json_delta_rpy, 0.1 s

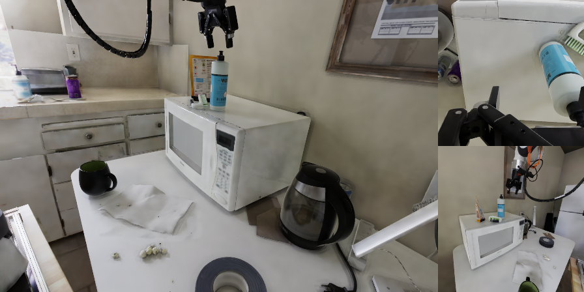R 621 -31 528, 26 -6 -96, 15 99 -2, 88. Camera 65 -519 502, 71 59 -38, 66 -75 8

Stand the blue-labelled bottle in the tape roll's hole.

{"arm": {"position": {"x": 4.3, "y": 5.1, "z": 1.6}, "rotation": {"roll": -0.1, "pitch": -0.1, "yaw": 0.4}}}
